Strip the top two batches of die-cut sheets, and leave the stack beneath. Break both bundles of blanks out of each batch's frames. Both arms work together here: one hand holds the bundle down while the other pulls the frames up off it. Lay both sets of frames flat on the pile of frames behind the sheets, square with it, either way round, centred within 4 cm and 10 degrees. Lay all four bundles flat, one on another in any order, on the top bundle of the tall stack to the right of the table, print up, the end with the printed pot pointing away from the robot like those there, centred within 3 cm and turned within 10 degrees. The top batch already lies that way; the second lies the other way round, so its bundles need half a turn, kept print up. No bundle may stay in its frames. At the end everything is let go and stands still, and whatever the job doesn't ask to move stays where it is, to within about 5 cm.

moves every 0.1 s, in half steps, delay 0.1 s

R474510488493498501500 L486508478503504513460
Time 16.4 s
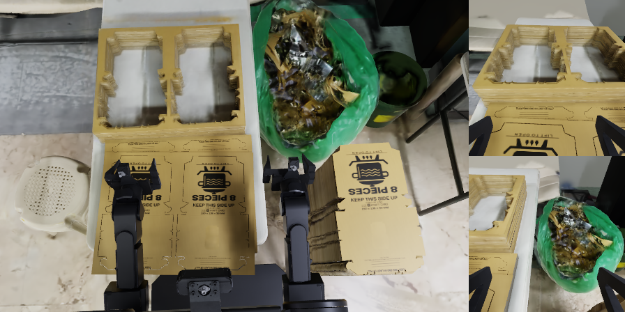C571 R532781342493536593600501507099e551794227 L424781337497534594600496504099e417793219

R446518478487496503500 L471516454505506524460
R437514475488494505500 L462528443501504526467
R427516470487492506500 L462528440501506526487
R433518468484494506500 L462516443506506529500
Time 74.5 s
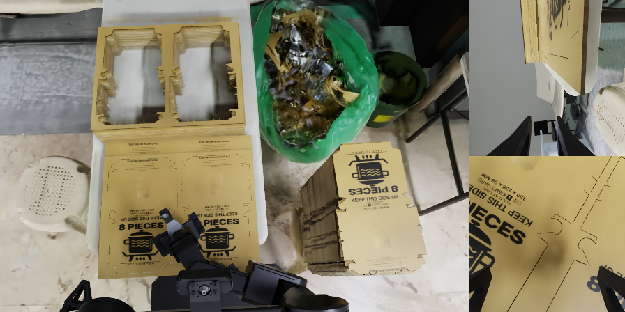C571 R449816294468583546583501556099e536792253 L384819253512514598498599486024e402759158

R506504498 L504500499
R503504497 L504500499
hold
hold
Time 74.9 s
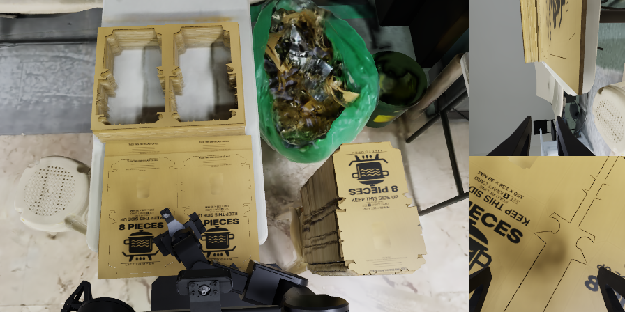C571 R450816295468583547583500556099e536792253 L385819253512514598499599486024e403760158

hold
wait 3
R500508497496500498500 L500524500504502499528
R500518497493500495500 L500548500510502499528
R500524500493502492500 L493572504509496495516
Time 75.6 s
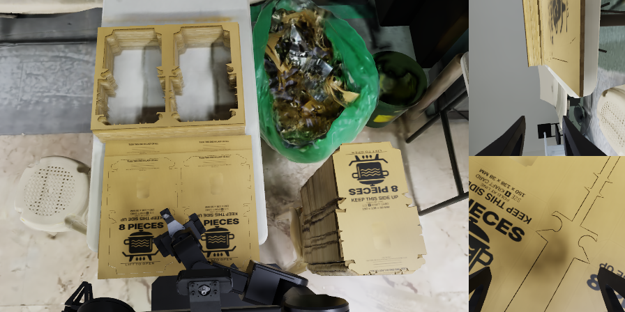C571 R450817294468583545583501556099e536792254 L385820252514511598496599489042e403761160

R500526500492502494500 L499572508510496494500
R496520501493502495500 L506546513509496495500
R497518503493502495500 L513526521506496495500
R494518502495502497500 L523500530507500496500
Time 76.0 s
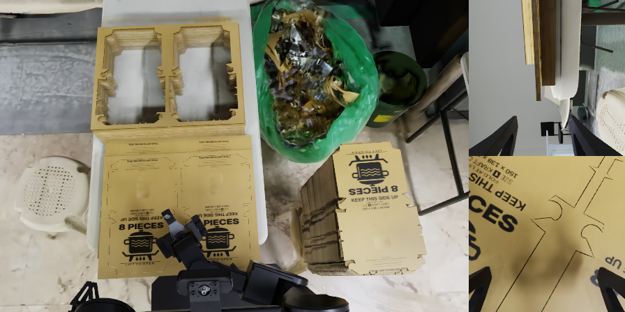C571 R451823293473587541583499556099e536792254 L386829253513504599499600497050e405771168

R490516503496502498500 L524496537
R489508502e489496512 L520494530
R487504503e489496512 L519488531507500499500
R488500508501498502500 L518492530
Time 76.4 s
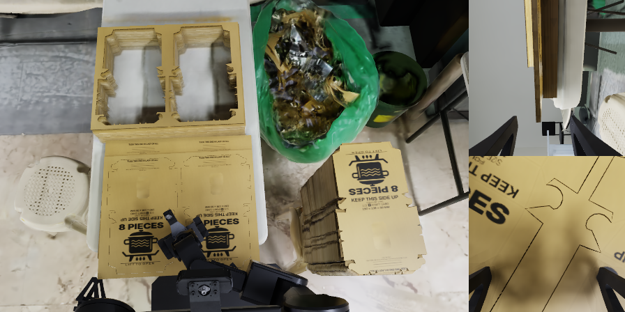C571 R452827292476589538584499555099e536792254 L389830256512502599500600498050e407772169

R493504504 L519490531
R494508502 L516490528
R494508502 L512492524
R496514501 L509494519
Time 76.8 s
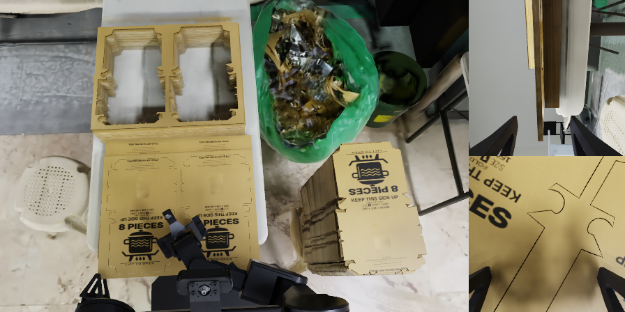C571 R451827293475589538583500555099e536791255 L392829259512501599500600499050e409773169

R496518498 L506494516
R499524496 L505494515
R500526497 L505494515
R500524497496500495500 L503496513
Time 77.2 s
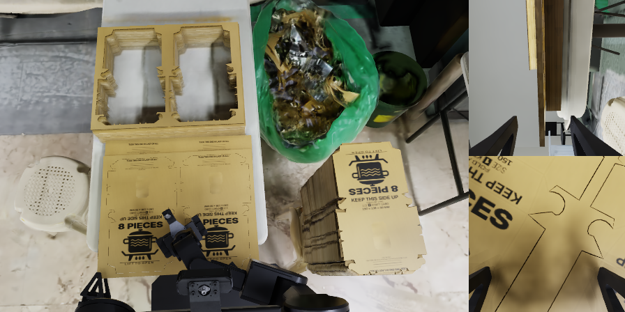C571 R451827293473588540583500555099e536791255 L392829260512500599500600500050e409773170

R502524496495500494500 L501498507
R502524496495502494500
R502524496495502494500
R503524497495500494500
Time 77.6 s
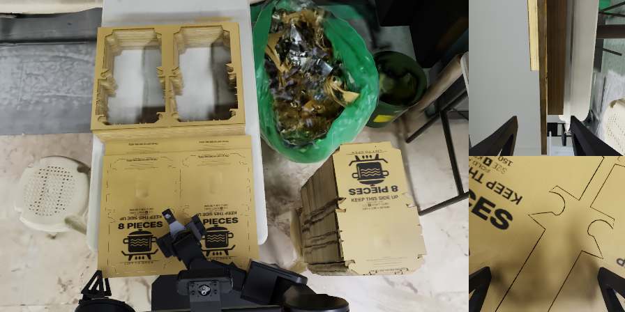C571 R451827293473587540583500556100e536791255 L393828261512500599500600500050e409774170

R505524496496500495500
R503524497496500495500
R502524496495500494500
R502522496495502494500 L500502500500500500460
R502524496495502494500 L500502500500500500460
R503524497496500495500 L500504500497500500463
R505524496495500494500 L499502498497500500484
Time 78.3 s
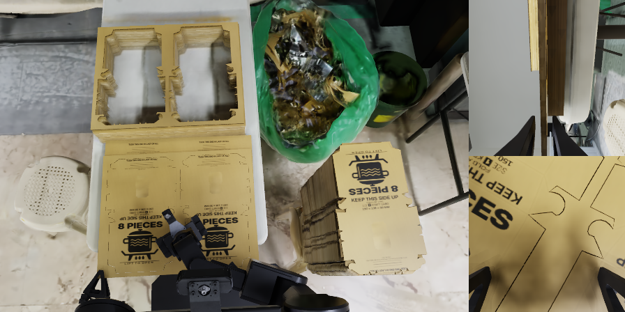C571 R450827293473587540583500555100e536791255 L393828262512500599500600500010e409774171

R505524496495502494500
R500522497496502495500
R503524497496500495500 L500494497
R505524496495500494500 L499488498
R503524495495502494500 L500470500503502500496
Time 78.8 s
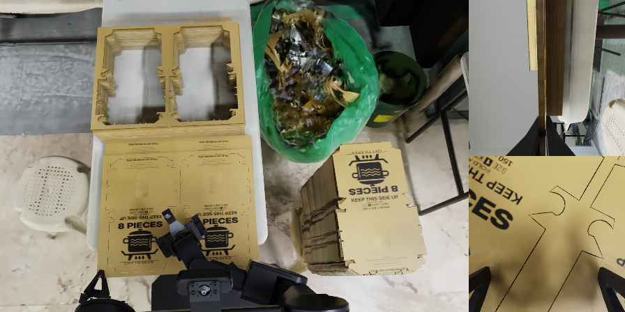C571 R450827294473587540583500556100e536791255 L393828262512501599500600499004e409774170

R500522497496502495500 L500458500
R502524496495500494500 L503446500506502500496
R505524496495500494500 L501438502507502502496
R505524496495502494500 L501440502507504502496
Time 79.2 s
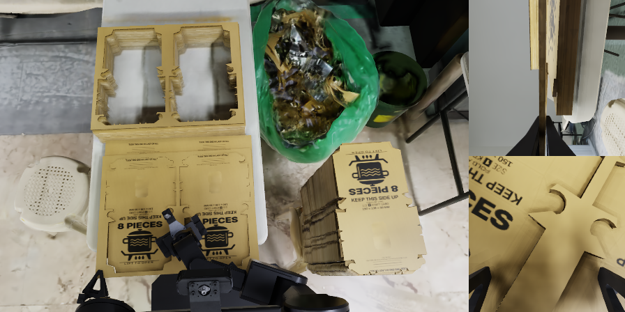C571 R450827294472587541583500556100e536791255 L393824262511502599503600498005e409771167

R502522496495502494500 L500440503507502502496
R502522496495502494500 L497454503507502505495
R505524496495502494500 L497466503508504506495
R505524496495502494500 L498476507507504505495
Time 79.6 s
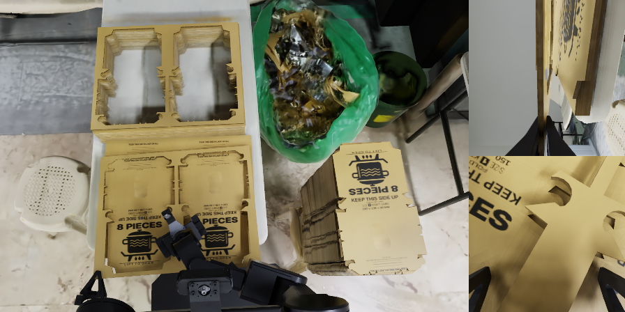C571 R450827294473587540583500556100e536791255 L394818261512501599503600499005e409767163

R505522496496500495500 L494490502
R505522496496500495500 L493490501
R502522496495502494500 L493490501
R502522496495502494500 L496492501
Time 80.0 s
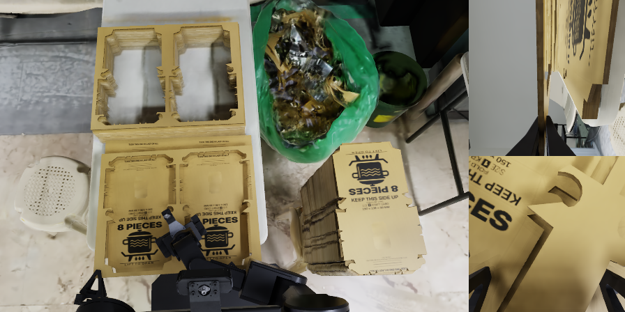C571 R450827294473587540583500556100e536791255 L394817261513499599502600500005e408767163

R502522496496500495500 L496494501
R505522496496500495500 L496494501
R503522495495500494500 L497496500
R503522495495502494500 L497496500
R502520496496502495500
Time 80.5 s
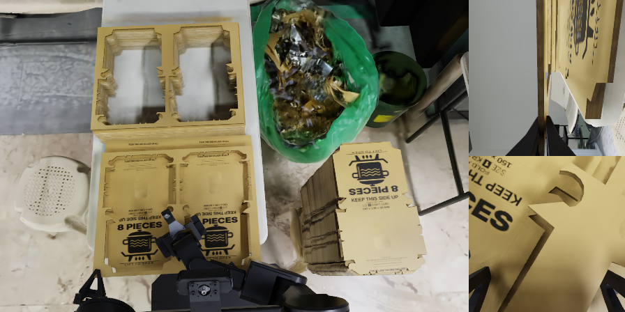C571 R450827294472587540583501556100e536791255 L394816262513499599501600501005e408767163

R502522496496502495500
R502522496495500494500
R503522495495500494500
R503492497507502502500
R502460499518502511500
R502452493519500513500
R506440492519500516500 L502504499
R505430496523502520500 L504506499
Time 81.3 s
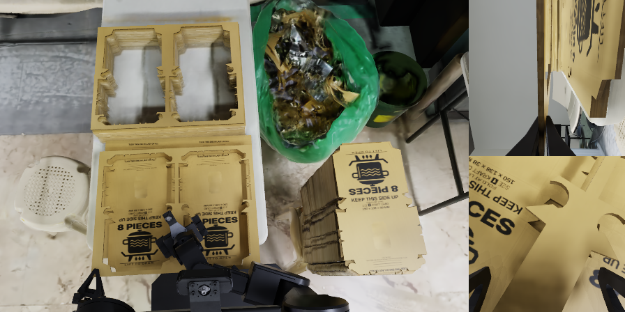C571 R451821294468581549584499555100e538792253 L393815262513498599500600502005e408767163

R503444495516502518500 L503506497
R515448495514504519500 L504506499
R525440505519508526500 L503504497
R525454502513506518500 L502504499
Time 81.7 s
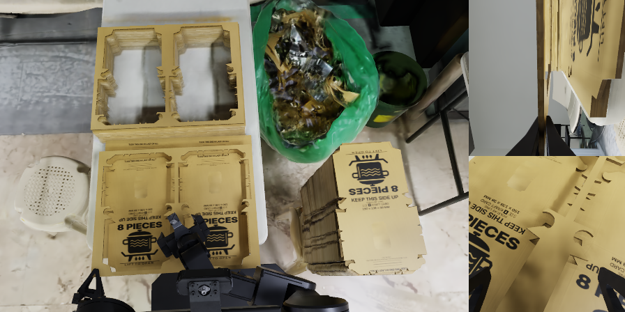C571 R452809295459568561585503553100e543792250 L393815262513498599500600502005e408767163

R530458504509508519500 L501496507
R534442515516512528500 L499488514500500497496
R535458510510510521500 L503482513
R538460510507510520500 L501462528
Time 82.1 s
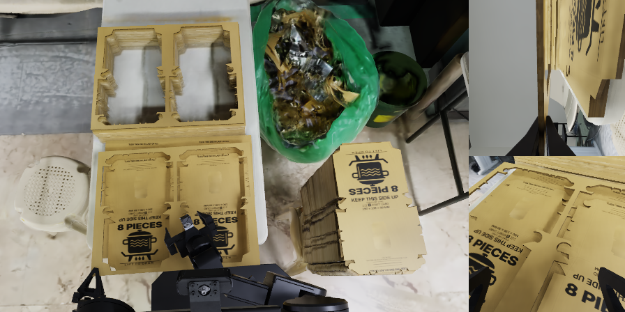C571 R457800297453554570586510550100e550792246 L392815263512499599502600501005e407767163

R540440519515514529500e533500458 L497450542504502499496
R555430521519516534500e542498451 L498432559510504502496
R556436515516516534500 L498430571508504501496
R554438517516514528500 L497442576507504502496
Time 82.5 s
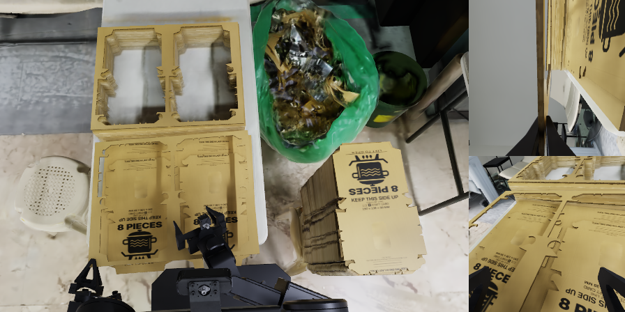C571 R465789300449536578586523545100e556792240 L391809270511500599504600500005e405766164

R547440518515514527500 L495446586511504504496
R537458513513510518500 L496460569510504502496
R531472505512508511500 L496474566505504503496
R532476504515510508500 L495484571
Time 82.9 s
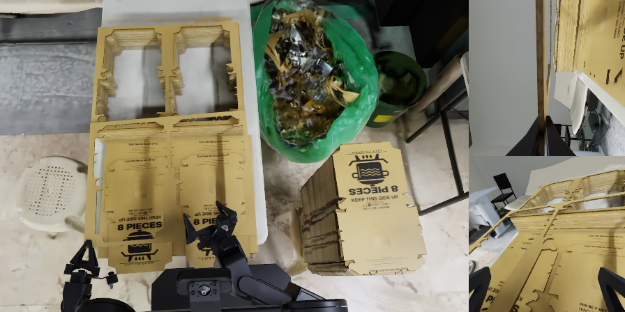C571 R472779302450518585585532543100e562791236 L389802283511497599505600503005e400769170

R531478502512510508500 L497482576505504503496
R527488495514510501500 L493482577505502503496
R526492491519510494500 L490494577
R522502486516508491500 L489496573
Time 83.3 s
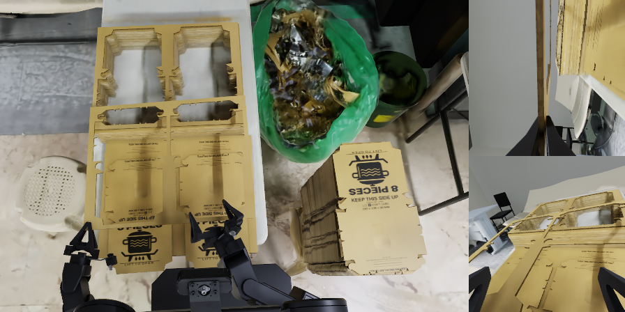C571 R477774302455506589586530542100e564790232 L388800296512496599505600503005e397774179

R517510483516508488500 L489492576
R514516477518508484500 L490494577
R509524474514506483500 L489494576
R510526475514506483500 L487494574e472512569
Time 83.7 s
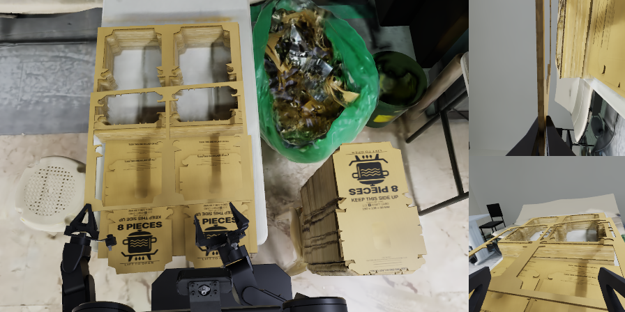C571 R481773299461495592590517540100e567789229 L386800310512496599505600503005e393778190

R510522475517506483500 L486494576e471508570
R510522475517506483500e504498465 L487494574
R509524474516506481500e503496463 L486492576
R513524475516510481500 L487494577
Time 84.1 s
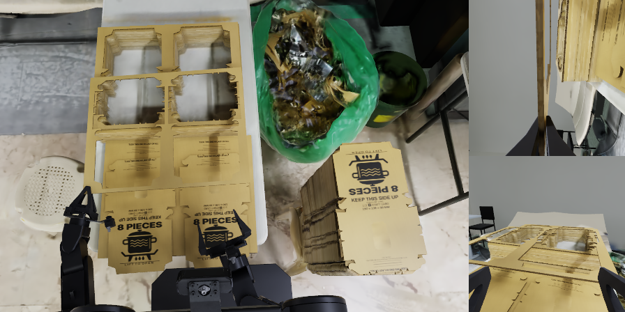C571 R482775295463486592593501537100e568789224 L384800323512496599504600504005e389780203

R515518484517510486500 L486494576501502502496
R514520483517508483500 L483494575
R516518478518510482500 L482494577
R516522478517508483500 L485494574
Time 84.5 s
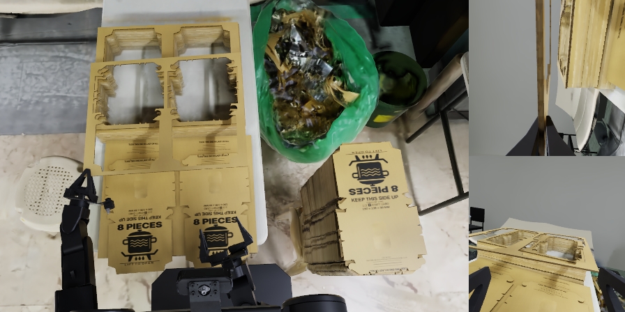C571 R485776291467475591594486531100e568788220 L382799337513495599505600504005e388782216

R513524478516508481500 L485494574
R516520481517508480500 L484496577
R515520484516508481500 L485494574
R517520483514506477500 L487496574498500501496
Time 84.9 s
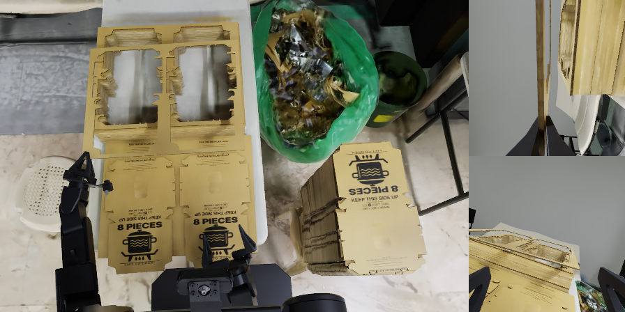C571 R487778286468467589593473524100e569787217 L379799351513496599504600504005e387782230

R517522483515504474500 L490498577
R518520484511504480500 L492498567
R517520486510504475500 L492500567498502501496
R516518481514502470500 L499508572497504503496e499470585
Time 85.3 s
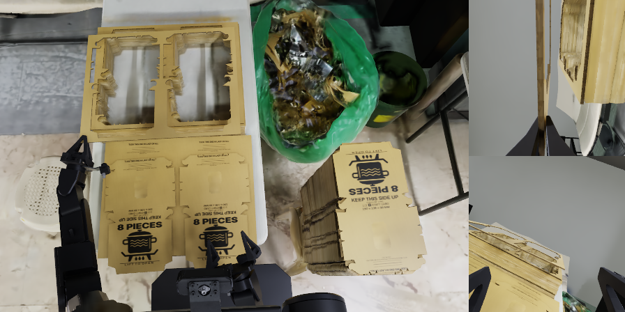C571 R489779283465462585589459519100e572786216 L377798363514497599503600503005e387779243

R516520488506502479500 L501508560
R516522488505502475500 L502508554494502502496
R515514484508500467500 L503512558494504502496
R521520482506498461500 L503512574491504502496
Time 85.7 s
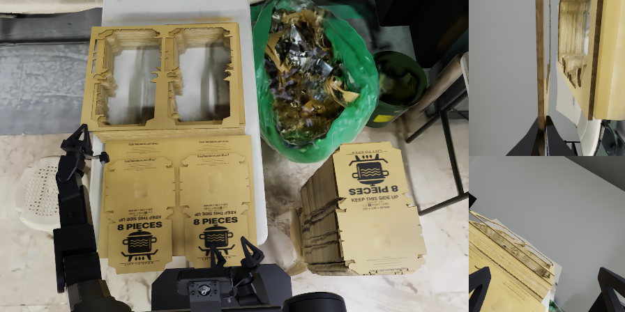C571 R490781280458461582581443514100e575784213 L376799373516498599501600502005e386774255

R524516482509498461500 L507508579493502501496
R521508485510498462500 L508508549
R518508484510498462500 L506516519493500498496
R523506483510498465500 L509516498
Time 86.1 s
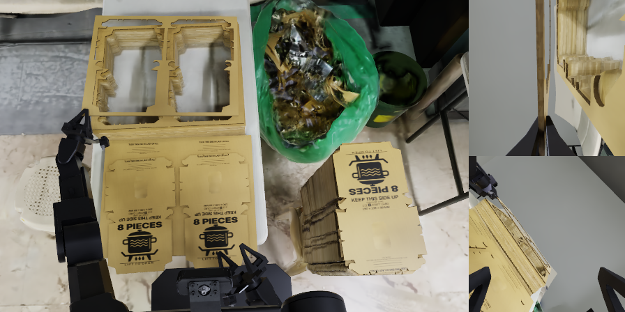C571 R492786275443472578557419513100e584778210 L375798386518501598499600499005e388764273

R521506485508498464500 L506514498
R520506483510498462500 L508504501
R520502483511498464500e530466474 L507504502
R518502484509498468500 L507500502
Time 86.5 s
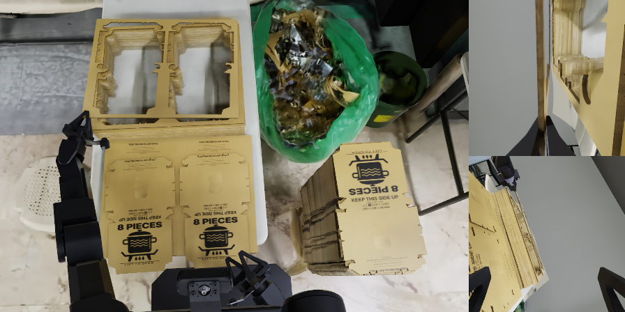C571 R495789270434484574532406509100e592772207 L375800385518503598499600497005e388764273

R518498490508500475500 L507502502
R515498493507500478500 L507502502
R513498494507500478500 L507502502
R512500490506500479500 L506502500
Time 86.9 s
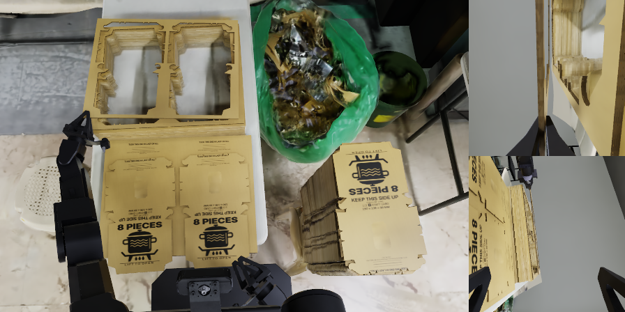C571 R497791268431494572513401504100e596767205 L375800385518503598498600497005e388764273

R512498490507500481500
R510498494507500483500
R507496499503500492500
R505494503
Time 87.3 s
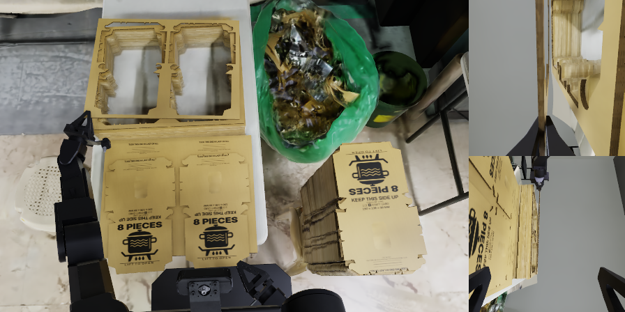C571 R498792265429501571501400501100e598764204 L376801385519503598499600497005e388764273

R505496503
R505496503
R505498503
R505498503
R504498502
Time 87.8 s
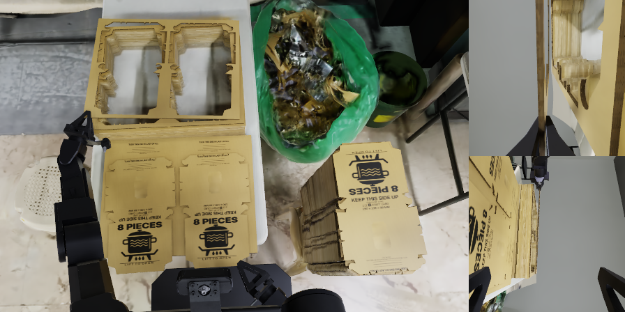C571 R499791266429501571500400501100e599764204 L376801385519503598499600497005e388764273

hold
hold
hold
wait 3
R500500500500500500460 L498500501497500500540
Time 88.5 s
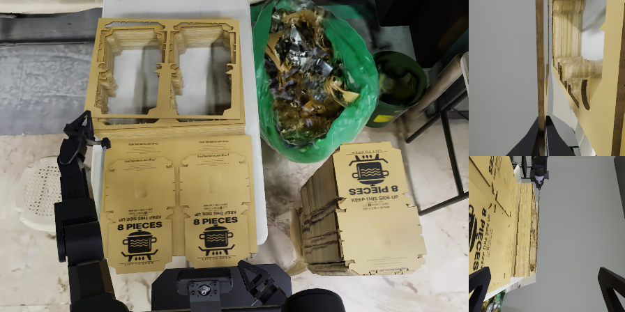C571 R499791266430501571500400501100e599763203 L376800385519503598499600497004e388764273

R500500500500500500460 L498500501497500500540
R500500500500500500467 L499498498484500503536
R500500500500500500487 L496508495468500506516
L501500489468504512506
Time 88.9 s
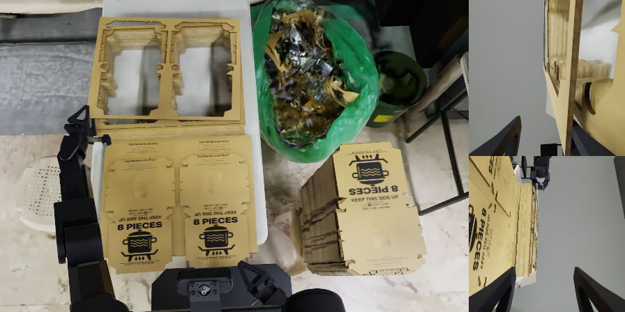C571 R499791266430500571500400501053e599763203 L377801387518512598500599488046e387765272

L492496491467502510500
L488492486468502509500
L484488485471500509500
L479490460484500509500
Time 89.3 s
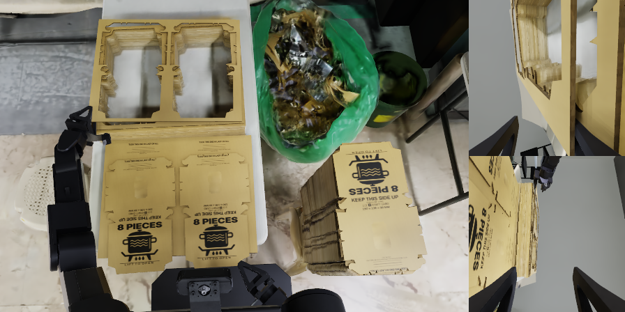C571 R499791266430501571500400501052e599763203 L378802385518537591496593463049e383765267

L475490440495500507500
L475502419
L478500416500496500500
L484488442
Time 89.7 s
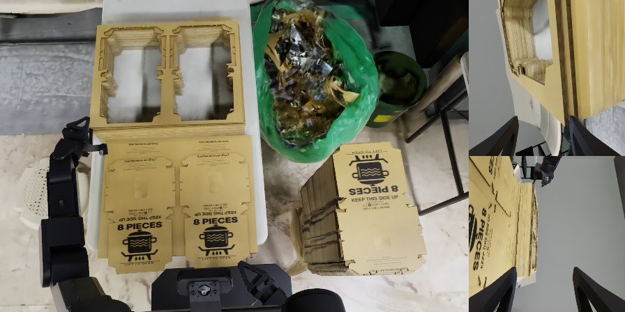C571 R499791266430501571500400501052e599763203 L377802374518542589493591459049e379768256

L490492443e476504439
L495492433500498497500e476504429
L491496426
L493502424500498500500
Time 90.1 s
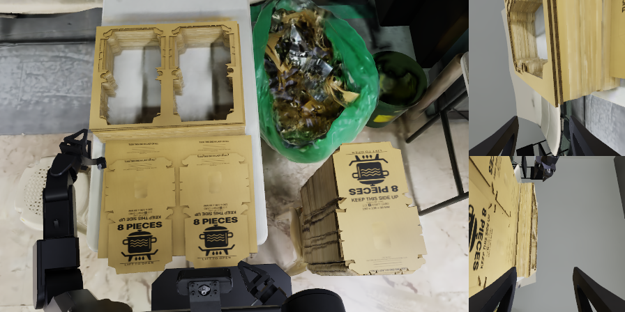C571 R499791266430501571500400501052e599763203 L377801362518540590494592460049e376770243

L498494428
L498494428502498499500
L495494427
L496492425502498499500
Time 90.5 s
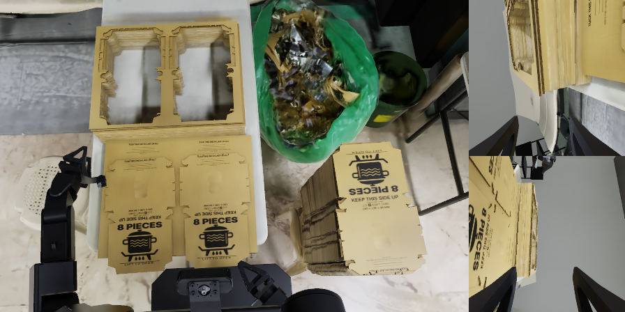C571 R499791266430501571500400501052e599763203 L379802349518538591497592462049e375772229

L497494429
L497498429500498500500
L498494428502498499500
L500494429502498499500e490478430
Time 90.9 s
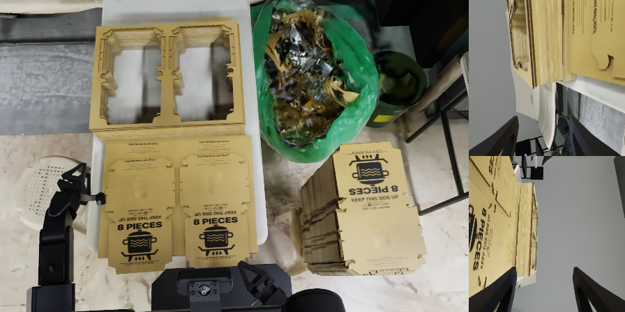C571 R499791266430501571500400501052e599763203 L380801335518536592499593464049e375772215

L501498428500498497500e491476431
L501498425
L498498430499500498500
L501498431500500497500
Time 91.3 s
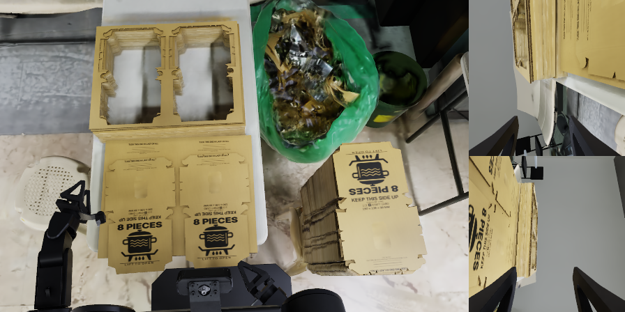C571 R499791266430501571500400501052e599763203 L381801321518534592501594465049e375769201

L502498429
L505502429499498498500
L510504428499498496500
L510502426500498494500
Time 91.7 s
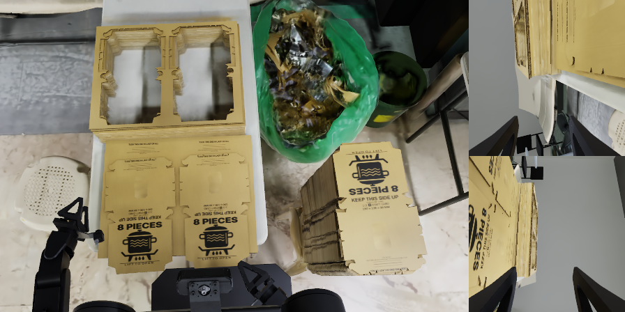C571 R499791266430501571500400501052e599763203 L382800308518532593501594467049e377765188

L508506427499498496500
L505508427498496494500
L507504425499496493500
L507504428
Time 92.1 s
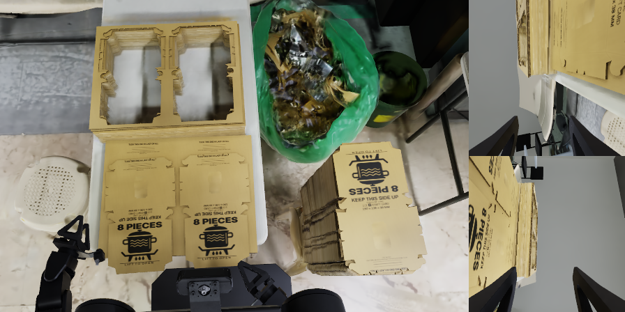C571 R499791266430501571500400501052e599763203 L384799294518530594504595469049e381761176

L507508428499496496500e521466445
L508506427500496494500e524464445
L507514428496496495500
L507524431498492494500
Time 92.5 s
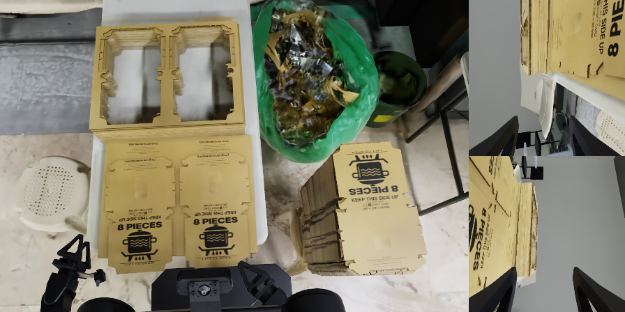C571 R499791266430501571500400501052e599763203 L386799281518527595507595471049e386755165

L511528433499492493500
L507534438496490493500
L506550437493488492500
L510558438493486492500
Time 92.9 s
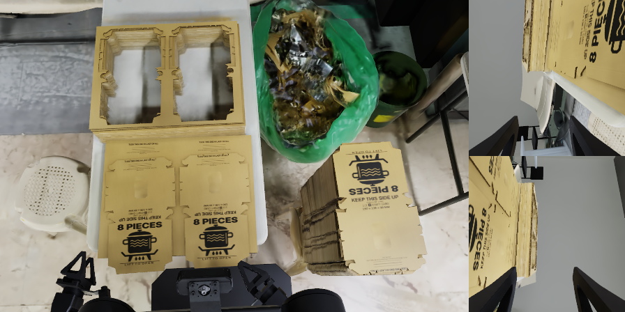C571 R499791266430501571500400501052e599763203 L390801270515523596512596475049e395753157

L512562440492486491500
L516570439494488490500
L514574443495486491500
L511570454493488492500
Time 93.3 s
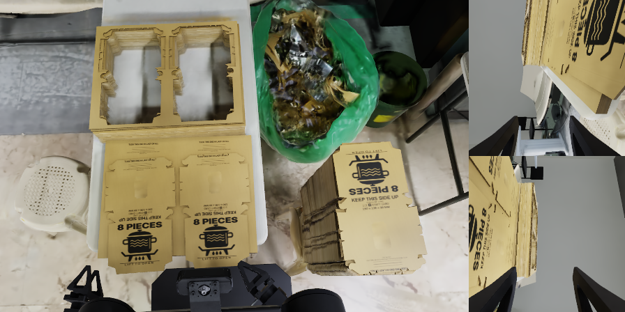C571 R499791266430501571500400501052e599763203 L392809261508521598519596478049e404755154

L508574469496494495500
L503578485500496500500
L500594494500496500500
L506598492502498499500
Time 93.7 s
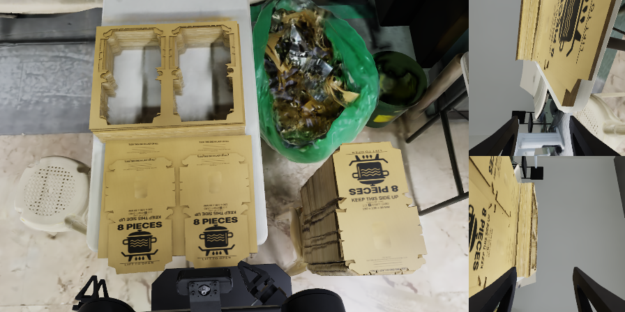C571 R499791266430501571500400501052e599763203 L394820256505518598520596482049e410760155

L509578498499500498500
L515556505496502498500
L526522515499508498500e492512515
L531508524499510496500e489508512
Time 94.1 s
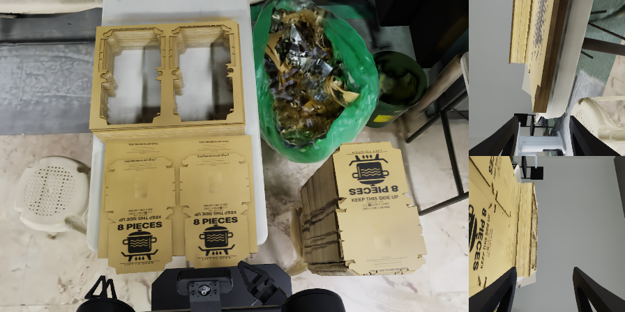C571 R499791266430501571500400501052e599763203 L397830257507515599519597484049e413768161

L533496527499512498500
L525486532501510502500
L520482530503508500500
L510492521
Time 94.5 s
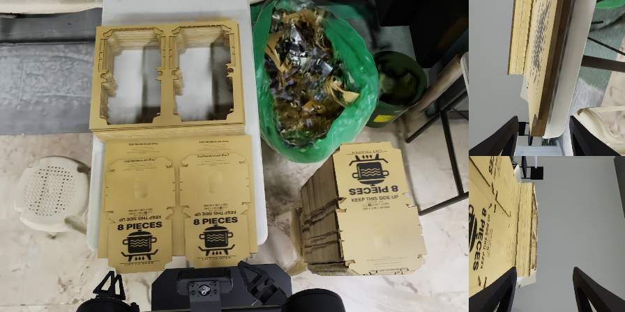C571 R499791266430501571500400501052e599763203 L404829260513515598519597483049e413768162

L509494516
L509496516500504500500
L513494518
L512496516500504500500
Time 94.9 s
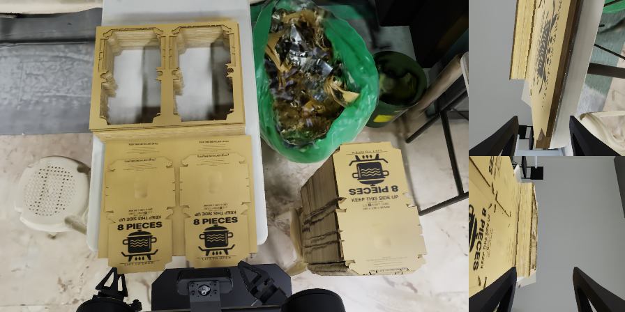C571 R499791266430501571500400501052e599763203 L405828262514514598519597483049e413769163

L512496516500506500500
L510494515
L507496515
L503498510
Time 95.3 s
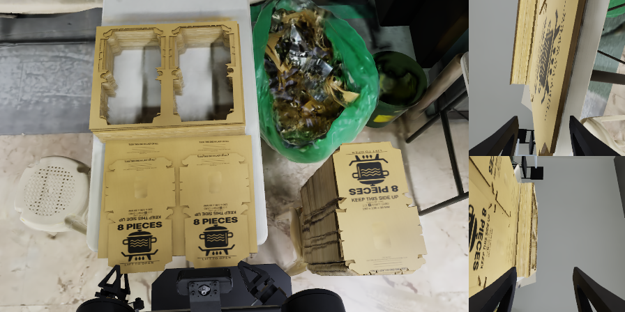C571 R499791266430501571500400501052e599763203 L408827264517514598518597483049e413769163

L501502507
L501504507
L500504506
L500504506
L498502504
